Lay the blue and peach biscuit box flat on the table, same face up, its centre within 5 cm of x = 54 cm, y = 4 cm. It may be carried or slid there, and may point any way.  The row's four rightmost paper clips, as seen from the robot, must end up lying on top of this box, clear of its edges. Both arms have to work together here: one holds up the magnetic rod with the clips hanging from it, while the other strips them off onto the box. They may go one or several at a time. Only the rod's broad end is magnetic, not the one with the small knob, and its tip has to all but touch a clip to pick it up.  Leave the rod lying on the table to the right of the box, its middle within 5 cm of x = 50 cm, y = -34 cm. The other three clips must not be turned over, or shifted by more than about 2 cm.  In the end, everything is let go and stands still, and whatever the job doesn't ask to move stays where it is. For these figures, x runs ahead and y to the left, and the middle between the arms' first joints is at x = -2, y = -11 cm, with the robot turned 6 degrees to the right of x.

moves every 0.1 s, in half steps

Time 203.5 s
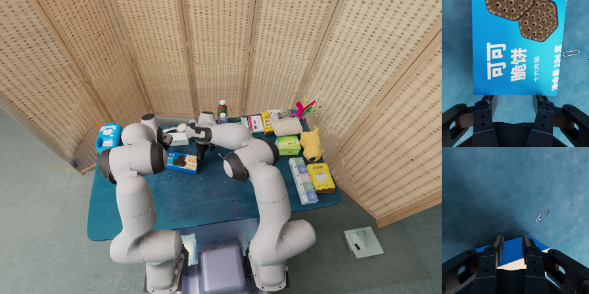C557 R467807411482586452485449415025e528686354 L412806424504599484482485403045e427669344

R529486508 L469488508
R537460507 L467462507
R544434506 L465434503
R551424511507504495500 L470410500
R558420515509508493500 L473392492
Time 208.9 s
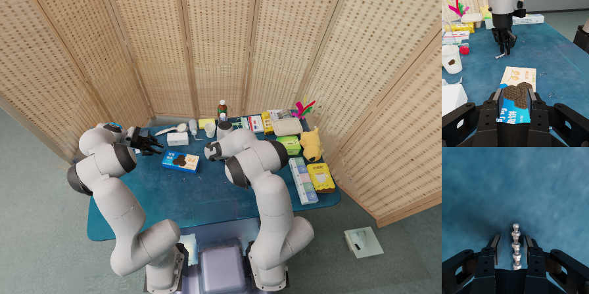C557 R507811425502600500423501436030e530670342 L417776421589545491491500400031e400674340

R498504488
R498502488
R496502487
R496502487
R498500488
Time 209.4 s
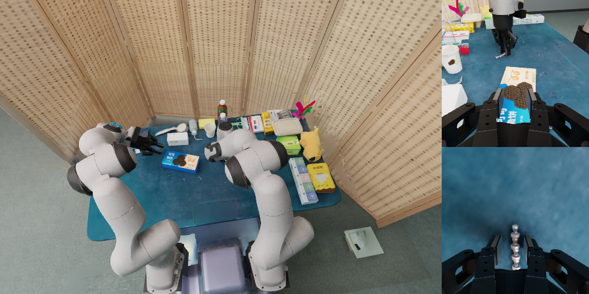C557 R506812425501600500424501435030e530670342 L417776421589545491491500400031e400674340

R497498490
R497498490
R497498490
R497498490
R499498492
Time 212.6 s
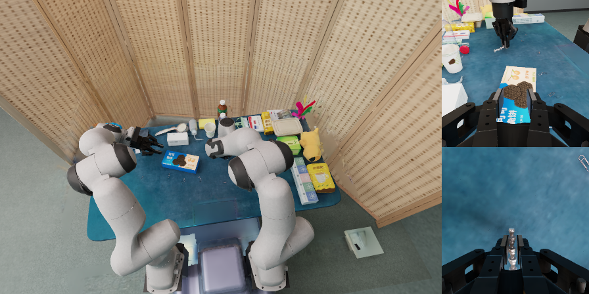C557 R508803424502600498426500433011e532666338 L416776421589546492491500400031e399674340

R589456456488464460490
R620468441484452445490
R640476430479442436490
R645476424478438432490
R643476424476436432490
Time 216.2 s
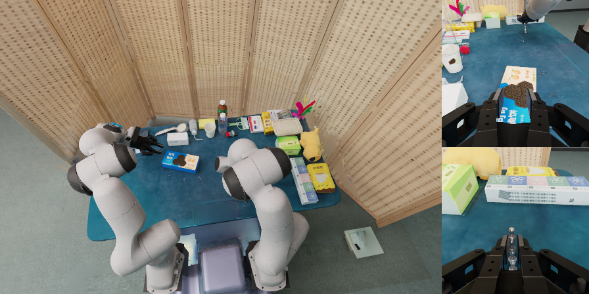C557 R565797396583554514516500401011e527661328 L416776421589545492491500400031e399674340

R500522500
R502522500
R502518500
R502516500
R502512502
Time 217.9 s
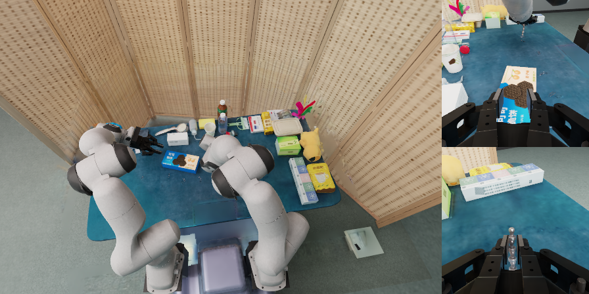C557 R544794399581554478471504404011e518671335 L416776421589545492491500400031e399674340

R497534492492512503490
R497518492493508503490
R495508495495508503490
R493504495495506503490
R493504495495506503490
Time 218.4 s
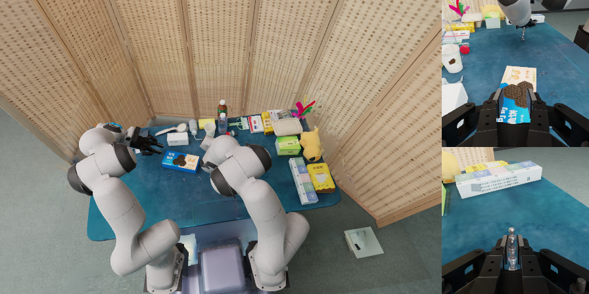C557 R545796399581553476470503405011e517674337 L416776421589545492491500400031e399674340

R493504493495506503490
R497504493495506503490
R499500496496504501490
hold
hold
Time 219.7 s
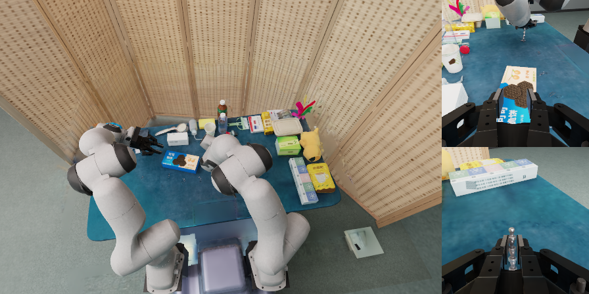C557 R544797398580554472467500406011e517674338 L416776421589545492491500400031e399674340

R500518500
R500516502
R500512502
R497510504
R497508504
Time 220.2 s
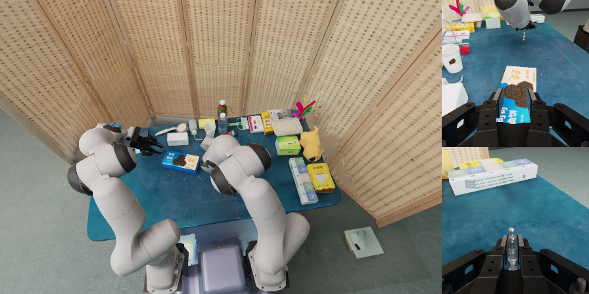C557 R544799398580553472467500406011e517675339 L416776421589545492491500400031e399674340

R497494504
R497478504
R485468504501498504490
R475460504503498507490
R438456509504496513490
R405456512505494519490
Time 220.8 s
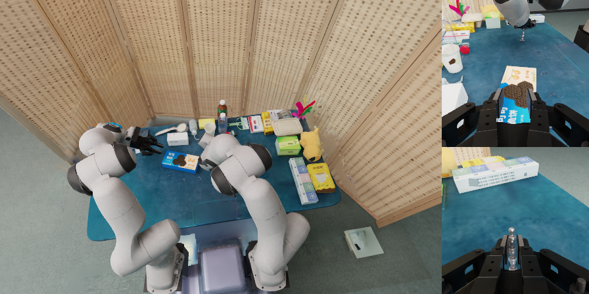C557 R539796400578556473468500405011e517674338 L416776421589545492491500400031e399674340

R372454518504492525490
R353454521506490527490
R345456524506490529490
R345458526506490529490
R348460528506490529490
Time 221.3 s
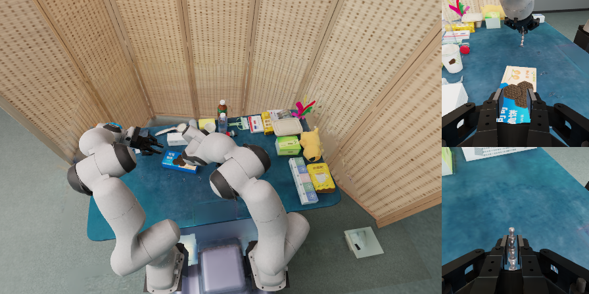C557 R511791405567571480474498404011e516673335 L416776421589545492491500400031e399674340

R350462531506490529490
R350468533508488529490
R349474535508488531490
R347492540511486538490 L508508499
R344508546512484544490 L516516498
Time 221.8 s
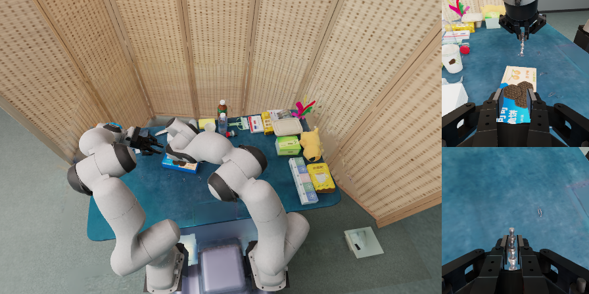C557 R482786410551585487481497402011e514674334 L417776421589545491491500400031e399674340

R343520548513484548490 L535532497
R347524548513484550490 L549550495
R366524543510486540490 L561564497
R387522540510490532490 L567572500
R412520532505494519490 L560564503
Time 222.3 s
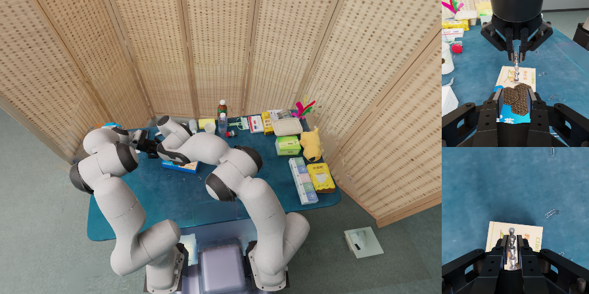C557 R457789415529596496490499401011e511678336 L425783419588545489489499401031e401675341

R429518528504496513490 L549556507
R452512523503498507490 L529538508502494498500
R471506520503498505490 L515526510502494498500
R484500516 L504518513502492500500
R490494513 L502514512502492500500
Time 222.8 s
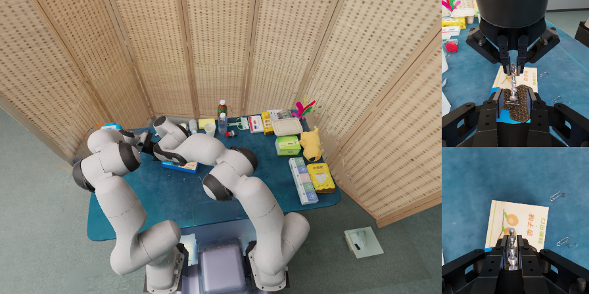C557 R450792417526596497491499400011e508682338 L430787418589545489488498401031e402676343

R492492511 L502514512502494500500
R493492509 L504514511502494500500
R495494507 L503514508
R497496506 L503512507
L502508502
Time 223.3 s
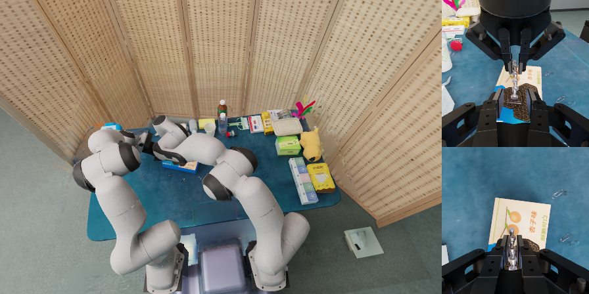C557 R449791418525597498492500400011e508682338 L430788420589545492491499400031e402676343

L502504502
hold
hold
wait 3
L510506501
L524512501
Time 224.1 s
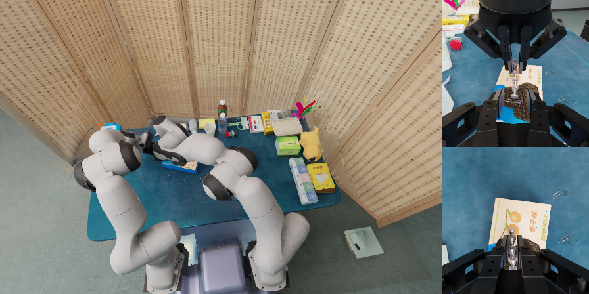C557 R449791418525597497492500400011e508682338 L430789420589545492491499400031e403676344

L542522500500500500495
L557532498500500498495
L558534492500500498493
L550530489
L534520491500500498489
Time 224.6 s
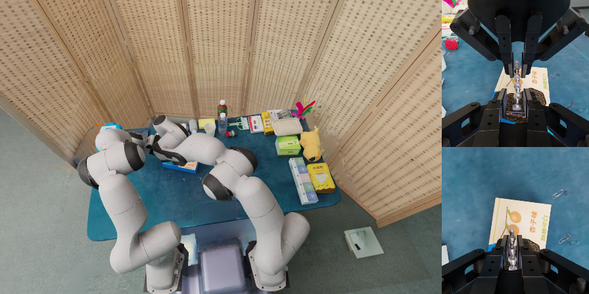C557 R449791418525597497492500400011e508682338 L439794420589546492491500400021e405677346

L519510493500500498492
L509504495500500500494
L506500499
L506500499
L506500499
R506490499 L506500499
R512482498 L506500499
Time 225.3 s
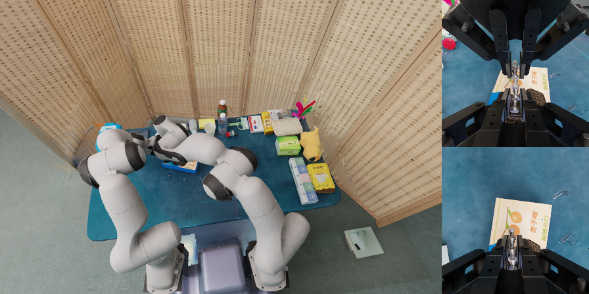C557 R449791418525597498492500400011e509682338 L440795420589546491491500400014e405677346

R519470497 L504498499
R525460496 L503498496
R531454492 L499498496
R536452489 L495498495
R536460487 L495500495
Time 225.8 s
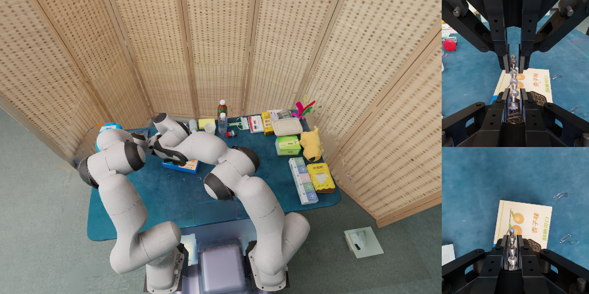C557 R450787419524597498492500400011e510680338 L441794420589545492491500400014e405677346

R534468487 L495500493
R530478486 L497500493
R528484488 L499500496
R528486488 L501500496498500500516
R524486489 L500498498500500500516
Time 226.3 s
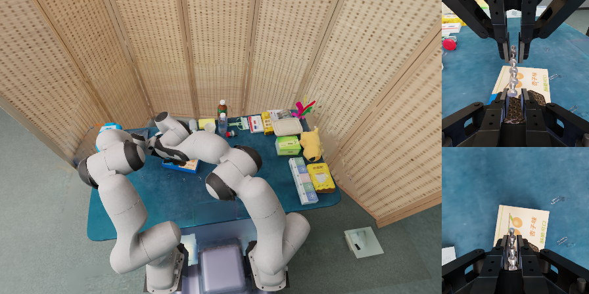C557 R452785418524597498492500400011e511678337 L441795419589545492491500400021e405677346

R519488493 L498498500500500500513
R511492494 L498496502
R503498494 L500496502
R498504498 L500496502
R496506499 L500496502
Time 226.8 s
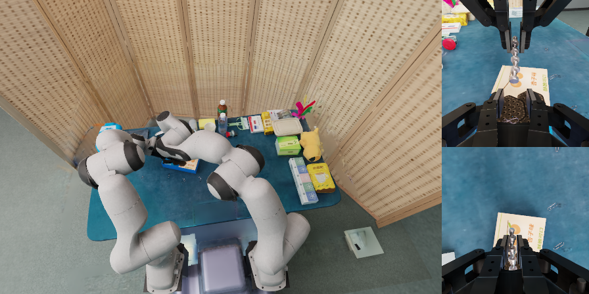C557 R455783417525597497491499400011e513676336 L441795419589545492491500400030e405677346

R494504501 L500496502
R494504501
R493502503
R493502503
R495502505
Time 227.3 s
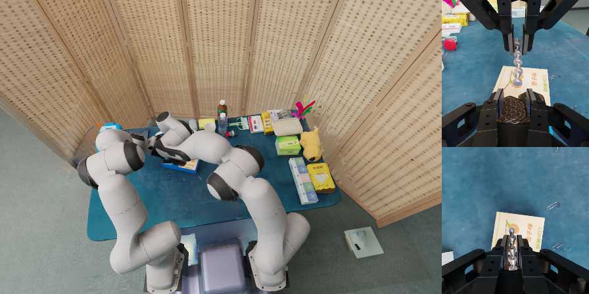C557 R454784417525597497492499400011e512676336 L441794419589545492491500400030e405677346

R497502506
R497502506
R497502506
R497502506
R497502506
R497504504
R497504504
R498502502
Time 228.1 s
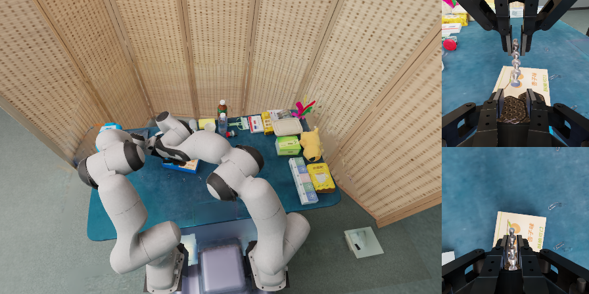C557 R454784417525597498492500400011e512676336 L441794419589545492491500400030e405677346

hold
hold
hold
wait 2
R515500494503494496490 L492492501
R530500490505488491490 L486482500
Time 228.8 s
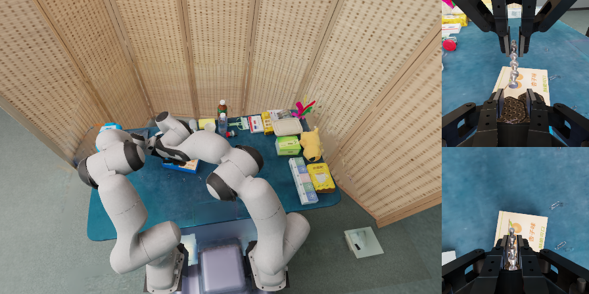C557 R454784418526597499493501400011e512676335 L441794419589545492491500400030e405677345

R570500478511468477490 L464456499
R605500463515452466490 L445430500
R633498447520436458490 L429410500
R650494431523426455490 L421400499
R656496418521420453490 L434416496
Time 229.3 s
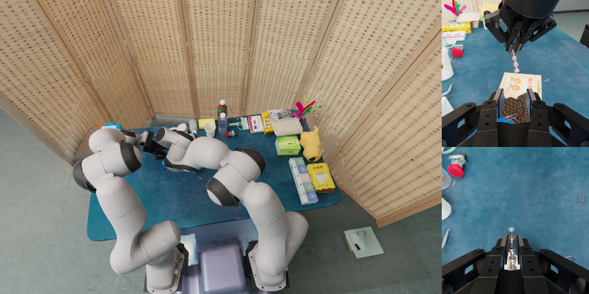C557 R473785417549584524527511404011e513670329 L431782419589544492491501400030e404673341

R658502404519420452490 L450438495
R653514395519422454490 L475468494
R649526391519422456490 L490488497
R638536387514426460490
R630540386511432463490 L498502498
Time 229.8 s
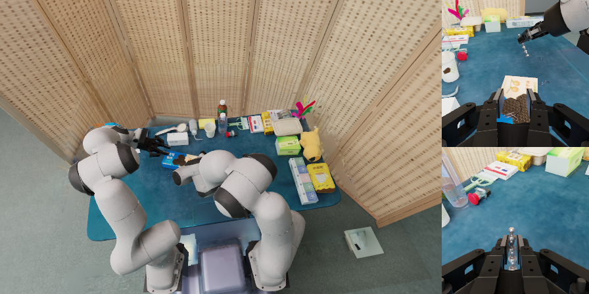C557 R499788407554556563573506432011e518660318 L427775419589545493492501400030e404670338

R596544397503450476490 L498504498
R568544411498466488490 L498504498
R539540429492480499490
R518536444489490504490
R511528455489494506490
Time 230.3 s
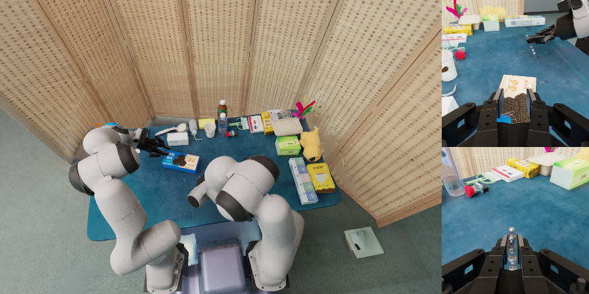C557 R508794398547549573584499446011e519658315 L427776418589545492491500400030e404670338

R507522463489498506490
R507518465491498507490
R509518465491498507490 L497500504
R509518465491498507490 L497502504
R509518465491498507490
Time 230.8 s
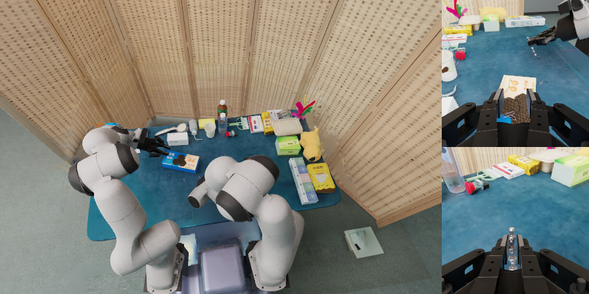C557 R508795397546551573585500447011e520658315 L427776419589545492491500400030e403670338

R511514469493500505490
R509504477495500503490
R504498488
R501494496
R498494500
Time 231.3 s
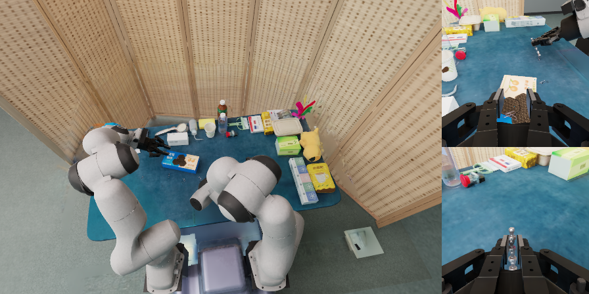C557 R510797393545554571585500447011e521657315 L427776419589545492491500400030e403670338

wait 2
R500504502
R500504502
R500504502
R500504502
R500504502
R500504502
R500504502
R500510502
R500516502
R500522502
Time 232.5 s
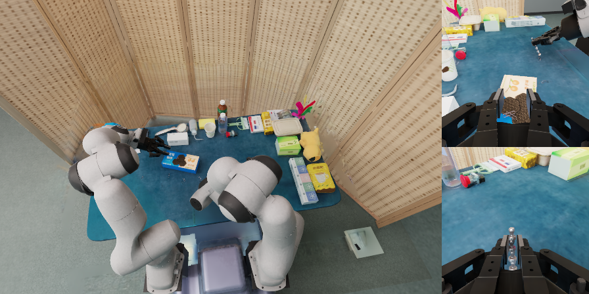C557 R510797393545554571585500447011e521657314 L427776419589545492491500400030e403670338

R497526504
R495522505
R493516507
R491512507
R491508507
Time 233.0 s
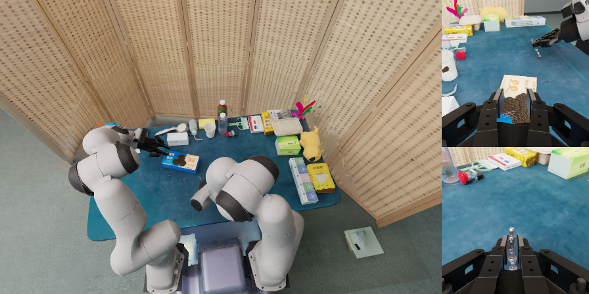C557 R510799393545554571585498447011e519658315 L427776419589545492491500400030e403670338

R491494507
R493480507
R485468508
R476458509
R444460512502504500490
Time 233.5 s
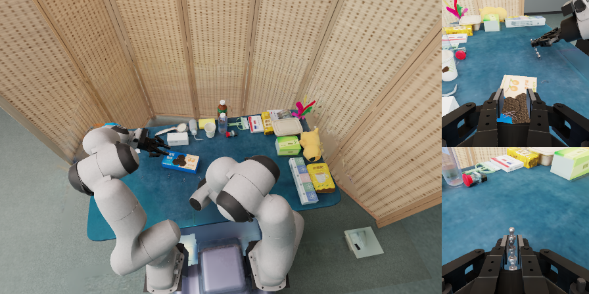C557 R508797394544554572585500448011e519658315 L427776419589545492491500400030e403670338

R415464516
R379468525503506496490
R354476531505508495490
R354486533505508493490
R360498532505508491490
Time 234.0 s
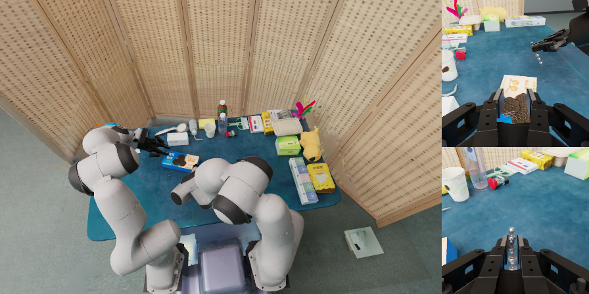C557 R485791398545554572584503446011e515660315 L427776419589545492491500400030e403670338

R398516519501508492490
R432530510499508494490
R467536501497506495490
R488534496495506495490
R497520495497504495490
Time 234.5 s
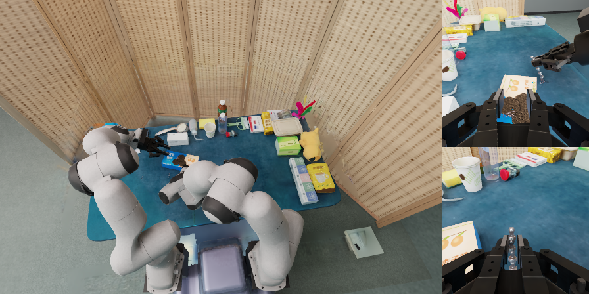C557 R474796399546554570583501444011e507667317 L427776419589545492491500400030e403670338

R497508495
R496500497
R494496499
R496496499
R496496499
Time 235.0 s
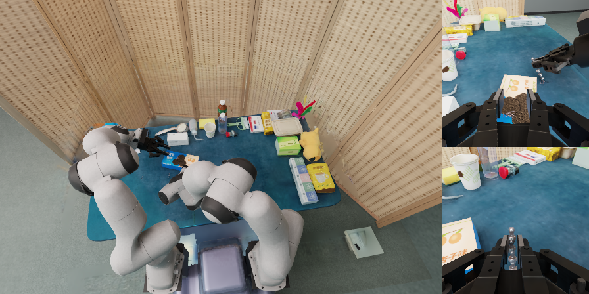C557 R474797399547555569583501444011e506668318 L427776419589545492491500400030e403670338

hold
hold
hold
hold
hold
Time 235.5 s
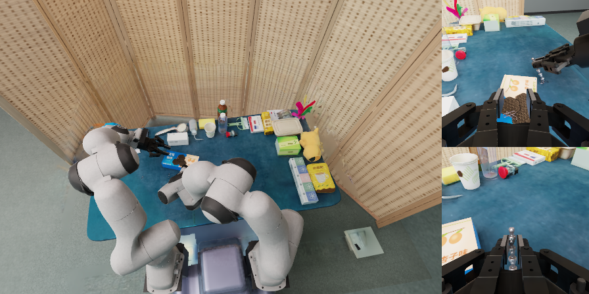C557 R474797399548554569582500443011e506668318 L427776419589545492491500400030e403670338

hold
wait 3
R500504500
R500510500
R500516500
R500520500
